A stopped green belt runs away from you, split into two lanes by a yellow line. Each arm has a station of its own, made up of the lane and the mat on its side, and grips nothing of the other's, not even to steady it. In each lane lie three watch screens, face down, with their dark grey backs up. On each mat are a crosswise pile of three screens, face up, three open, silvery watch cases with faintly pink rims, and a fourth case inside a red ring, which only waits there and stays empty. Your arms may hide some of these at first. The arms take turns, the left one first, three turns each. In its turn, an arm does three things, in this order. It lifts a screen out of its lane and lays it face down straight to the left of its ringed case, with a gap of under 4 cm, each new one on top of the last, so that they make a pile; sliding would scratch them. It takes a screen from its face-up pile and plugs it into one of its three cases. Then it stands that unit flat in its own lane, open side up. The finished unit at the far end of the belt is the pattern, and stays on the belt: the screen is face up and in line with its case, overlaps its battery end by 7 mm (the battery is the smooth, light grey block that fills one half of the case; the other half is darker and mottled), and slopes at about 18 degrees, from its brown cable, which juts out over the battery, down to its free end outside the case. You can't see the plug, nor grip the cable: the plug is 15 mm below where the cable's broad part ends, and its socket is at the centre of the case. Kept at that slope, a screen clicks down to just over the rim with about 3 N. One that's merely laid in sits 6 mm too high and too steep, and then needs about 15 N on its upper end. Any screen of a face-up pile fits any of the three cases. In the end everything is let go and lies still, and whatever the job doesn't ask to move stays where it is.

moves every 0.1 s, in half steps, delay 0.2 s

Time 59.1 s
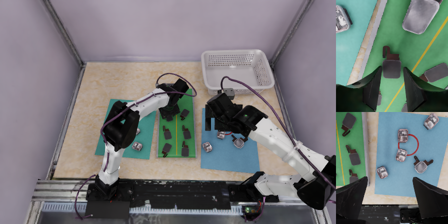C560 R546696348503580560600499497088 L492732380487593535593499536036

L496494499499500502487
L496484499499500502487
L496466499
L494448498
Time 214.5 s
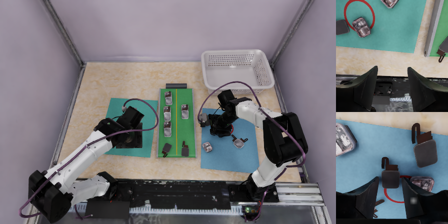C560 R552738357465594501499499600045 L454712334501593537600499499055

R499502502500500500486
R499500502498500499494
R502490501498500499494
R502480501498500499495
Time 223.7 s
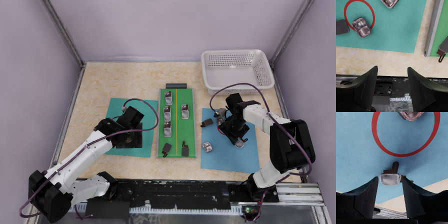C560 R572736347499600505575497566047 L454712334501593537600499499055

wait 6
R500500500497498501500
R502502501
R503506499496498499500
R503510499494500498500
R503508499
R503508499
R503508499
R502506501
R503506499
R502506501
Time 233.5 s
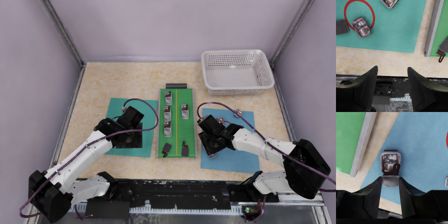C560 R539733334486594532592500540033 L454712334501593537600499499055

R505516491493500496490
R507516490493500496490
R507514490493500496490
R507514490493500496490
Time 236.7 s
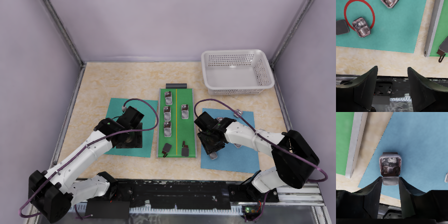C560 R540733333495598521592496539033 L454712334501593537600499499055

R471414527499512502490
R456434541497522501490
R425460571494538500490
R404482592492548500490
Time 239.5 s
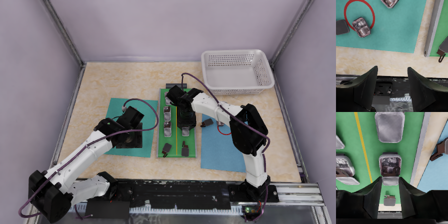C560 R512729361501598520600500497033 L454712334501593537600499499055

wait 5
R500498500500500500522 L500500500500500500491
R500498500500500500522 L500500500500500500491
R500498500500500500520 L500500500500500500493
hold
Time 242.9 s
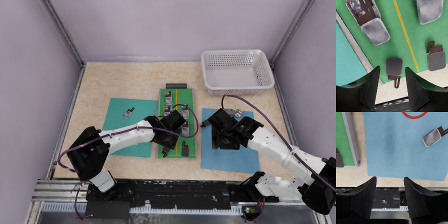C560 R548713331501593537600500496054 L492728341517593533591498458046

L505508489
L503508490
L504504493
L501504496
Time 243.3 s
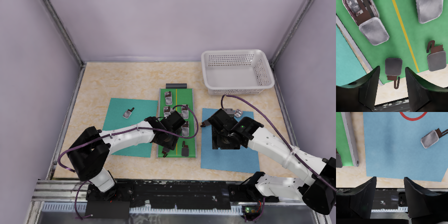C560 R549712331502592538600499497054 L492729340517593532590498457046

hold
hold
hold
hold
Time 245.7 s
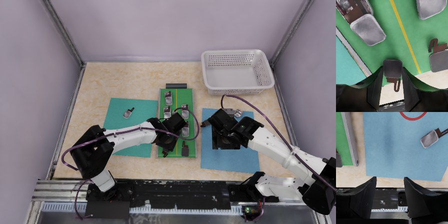C560 R549712331502592538600499498054 L492732339516594529589499455033

L500458500
L500438500
L495426503501502498490
L486424504503506499490
L442440505503520499490
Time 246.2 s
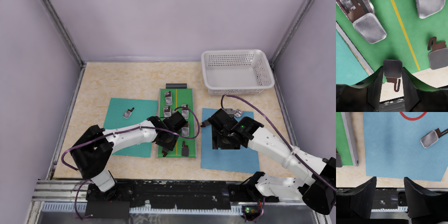C560 R549712331502592538600499498054 L492728339515595529589500455033

L405456510502532501490
L359470517502548501490
L329484512501562503490
L317492508501576503490
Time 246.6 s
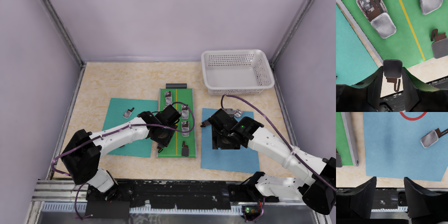C560 R549712331502592538600499498054 L481721342518594529585500447033

L320494507501586503490
L325498504501594503490
L330502501499600502490
L346518496498598499490
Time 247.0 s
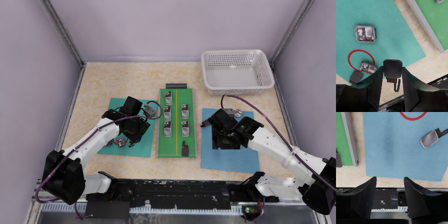C560 R549712331502592538600499498054 L453720346522594526572502431033

L358528493499598497490
L398538498500582494490
L438538504505568491490
L482532505507550492490
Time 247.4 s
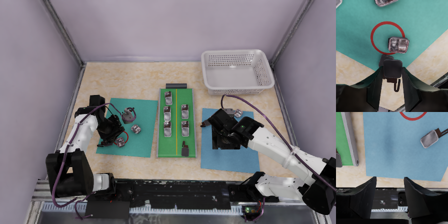C560 R549712331502592538600499498054 L426724346526596514546501411033

L505530504507534492490
L512528502504518493490
L512528495500508492490
L511518497500504492490
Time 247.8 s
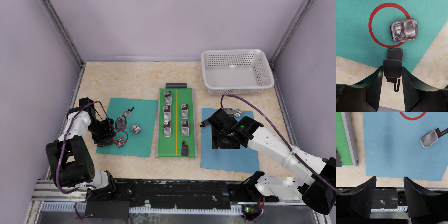C560 R549712331502592538600499498054 L419730347529595510524502403033

L512512495500502492490
L510506495499500491490
L511504491498500493490
L511504491496498492490
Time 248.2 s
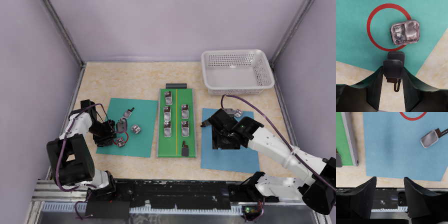C560 R549712331502592538600499498054 L419732348529595510521504402033

L512504489496498492490
L509502490496498492490
L507502490495498494490
L504500493
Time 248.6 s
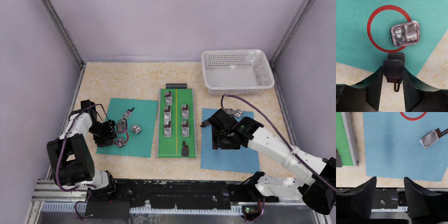C560 R549712331502592538600499498054 L420733348530595510521504402033

L504500495
L502500494
L501500496
hold
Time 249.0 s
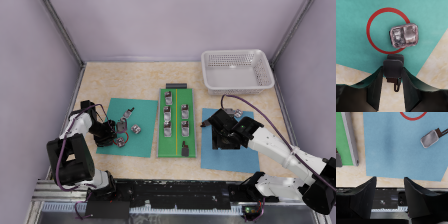C560 R549712331502592538600499498054 L421733348532594510521503402033

hold
hold
L498506499
L498512499496500499490
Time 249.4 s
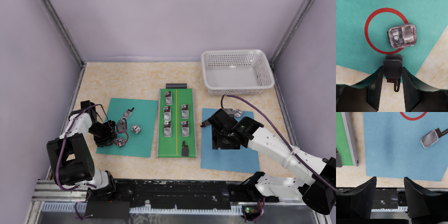C560 R549712331502592538600499498054 L421733347532594509521502402033

L498516499
L498516499494500500490
L497508503
L496504505
L496500507
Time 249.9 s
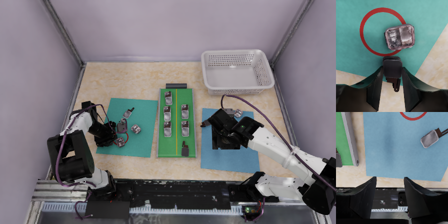C560 R549712331502592538600499498054 L421735346534594505521498402033

L496498507
L496498507
L496498507
L496498507
L496498507
L496498505
L496498505
L497498503
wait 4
L499498502502500501516
L499498502502500501516
L499498502502500501514
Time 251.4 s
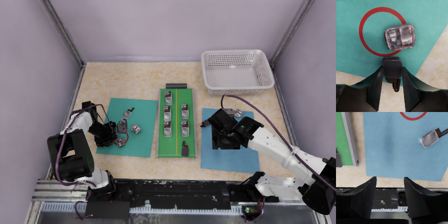C560 R549712331502592538600499498054 L421735346533594505521498402034

hold
hold
hold
hold
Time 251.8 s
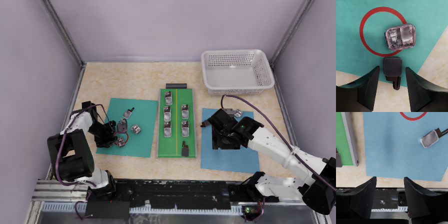C560 R549712331502592538600499498054 L421735347533594505521498402048

hold
L500490500
L500480500
L499460502
L500444500
L506442500498496499500
L511450499494492500500
L527470527486472506500
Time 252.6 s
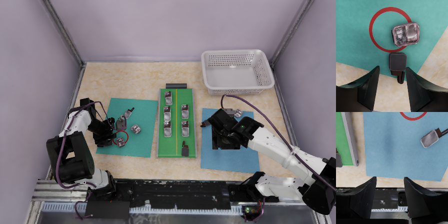C560 R549712331502592538600499498054 L420729350532594510522503402048

L542486559480454511500
L565500606476428518500
L573514636472404523500
L569522654472388529500
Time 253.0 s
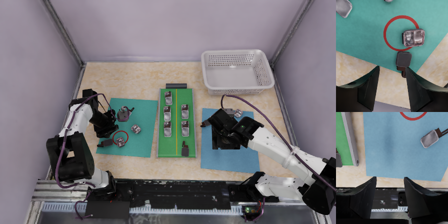C560 R549712331502592538600499498054 L425723358527596509535499406048

L566524657475380532500
L552530623478394529500
L540538581477408526500
L519544527479436519500
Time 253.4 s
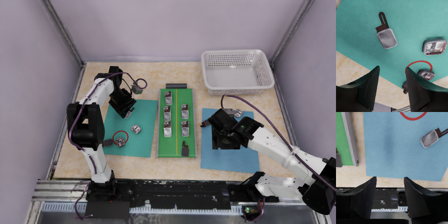C560 R549712331502592538600499498054 L436725384513599509569498428048

L508544496481458513500
L502544482486478510500
L500540485489488507500
L502540488492494506500
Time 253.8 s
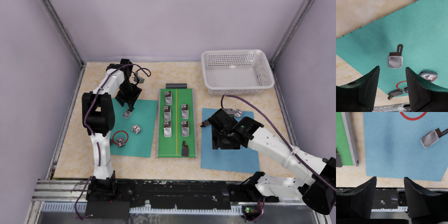C560 R549712331502592538600499498054 L440730392503600505589499454048

L504544489492498504500
L504540489492500504500
L504536489493500502500
L503530490495502503500
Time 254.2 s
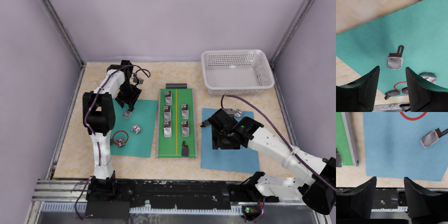C560 R549712331502592538600499498054 L440732392502600504590500456048

L503530490495502503500
L504528489492502504500
L503524490495502503500
L505522491495502503500
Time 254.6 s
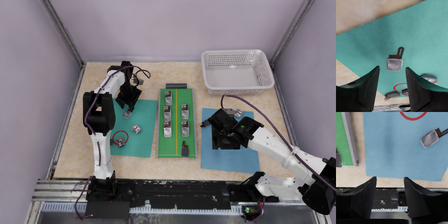C560 R549712331502592538600499498054 L440733392502600504590500456048

L504518493
L503508497
hold
hold
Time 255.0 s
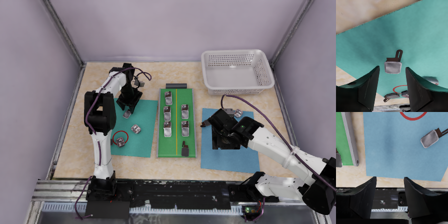C560 R549712331502592538600499498054 L440736391501600502590500455048

hold
L496502499497500501500
L496506499
L494512498496500501500
L495516496494500500500
L497512497
L496506499
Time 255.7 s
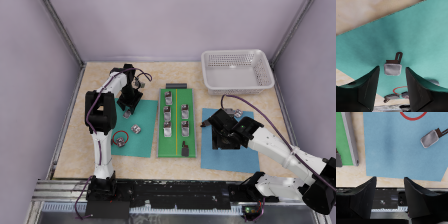C560 R549712331502592538600499498054 L440738391501600501590500455048

hold
hold
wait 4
L497500501498500499470
L497500501498500499470
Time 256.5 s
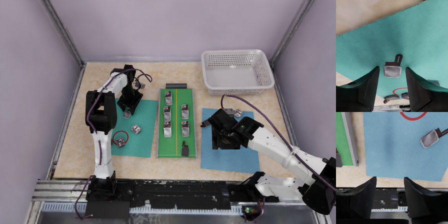C560 R549712331502592538600499498054 L440739390500600499590499455048

L496500501499500502479
L495500503499500502486
L495490503499500502486
L495478503499500502486
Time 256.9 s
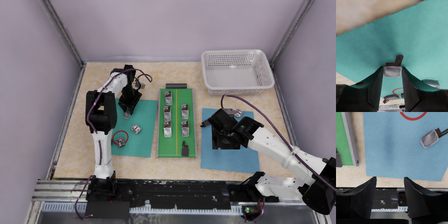C560 R549712331502592538600499498054 L440739390501600499590499456033

L497454501
L499432502
L501414496503496499490
L502408488503492499490
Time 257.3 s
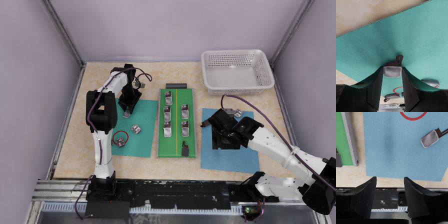C560 R549712331502592538600499498054 L440736391500600499590500456033

L511422466509468499490
L519428452517448499490
L530436432529418501490
L541440429541398502490
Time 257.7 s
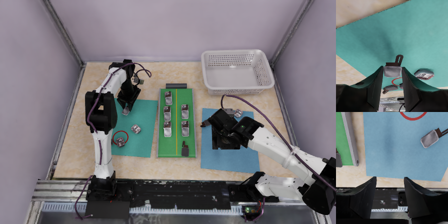C560 R549712331502592538600499498054 L440731389499600497592500461033

L552452433549384503490
L556462440554374502490
L555472446556370501490
L550476448554368500490
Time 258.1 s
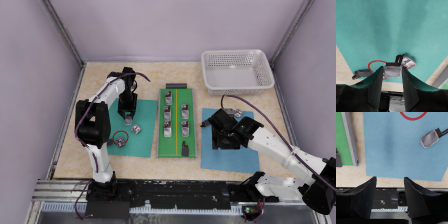C560 R549712331502592538600499498054 L445725373494600506600506503033

L540484460550384501490
L530490472544400499490
L515502492536428499490
L504510501527450500490
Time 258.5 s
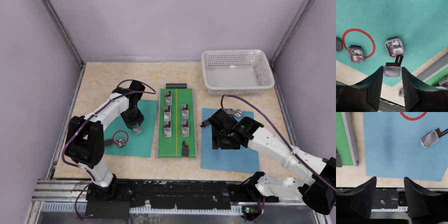C560 R549712331502592538600499498054 L452724361483597518584504554033

L500510513521470498490
L500508515517482499490
L500504513515490498490
L499504510513494500490
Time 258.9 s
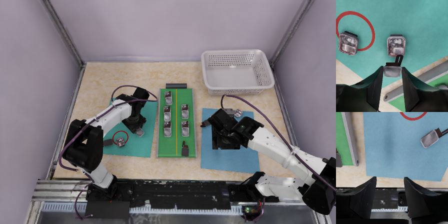C560 R549712331502592538600499498054 L454728360478595521569500573033

L500502506510496501490
L498498506508498500490
L499496504508498500490
L499496504508500502490
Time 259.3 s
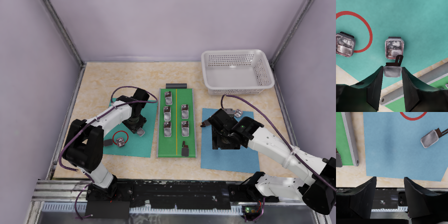C560 R549712331502592538600499498054 L454729361478595523566497575033

L497496501506500502490
L497496501506500502490
L497494501506498502490
L497494501
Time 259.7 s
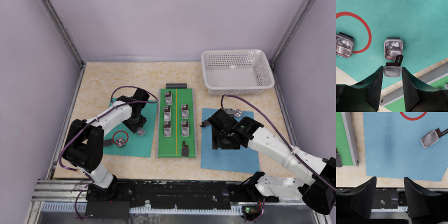C560 R549712331502592538600499498054 L454729361478595523566497575033

L499490502
L501490503
L501492503
hold
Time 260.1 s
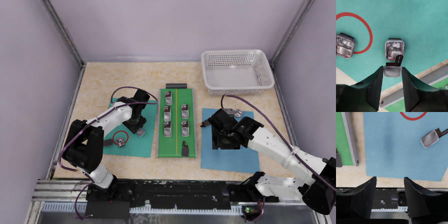C560 R549712331502592538600499498054 L454729361477594525566496575033

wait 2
L502512501497502497490
L501520503493502496490
L503522503493502496490
L502530501490502497490
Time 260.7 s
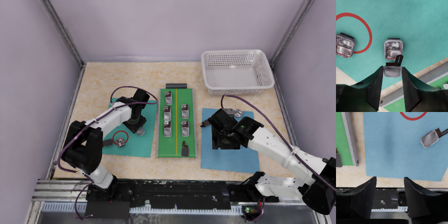C560 R549712331502592538600499498054 L454728361477594526566495575033

L503536497488502498490
L502538494486502498490
L500538492486502498490
L501536490486502498490
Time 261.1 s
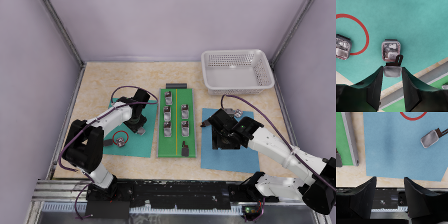C560 R549712331502592538600499498054 L454730362477594526566495575033

L502538488486502498490
L500534487486502498490
L499528489489502496490
L502522494491502495490
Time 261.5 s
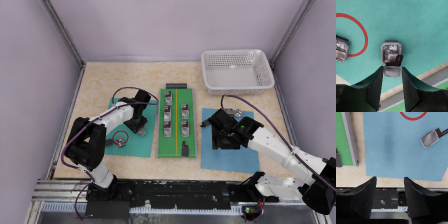C560 R549712331502592538600499498054 L454733361476594524566498575033

L502522494490502497490
L500520494490502497490
L500520492490502497490
L500518494490502497490
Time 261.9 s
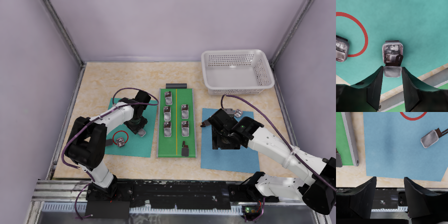C560 R549712331502592538600499498054 L454733362477594524566497575033

L500514494492502498490
L500514494494500498490
L500512494494500500490
L500512494494500500490
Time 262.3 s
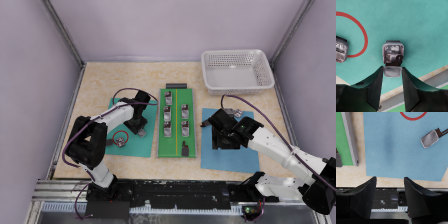C560 R549712331502592538600499498054 L454734361478595523566498575033

L500520494492500498490
L500528494490498497490
L500536492491498495490
L500540492491498495490
L497542491489498496490
L495550488487498496490
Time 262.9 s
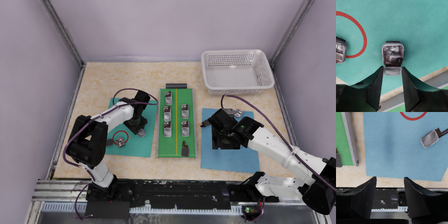C560 R549712331502592538600499498054 L455735361479595521566498575033

L495552488487498496490
L492558485484498497490
L491566482482496498490
L489568482482496498490
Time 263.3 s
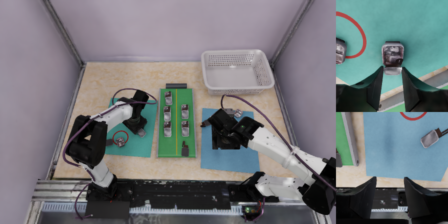C560 R549712331502592538600499498054 L455735361482596520566497575033

L487570481481496500490
L485576481480496502490
L483580480480494504490
L478586476480494504490
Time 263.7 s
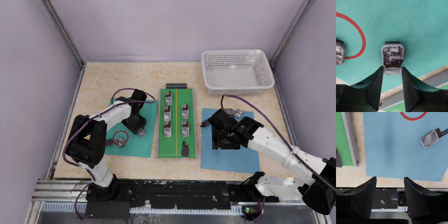C560 R549712331502592538600499498054 L455735362486597518567496575033

L476592476481494507490
L476594478481494507490
L476594478482494509490
L472598477482494511490
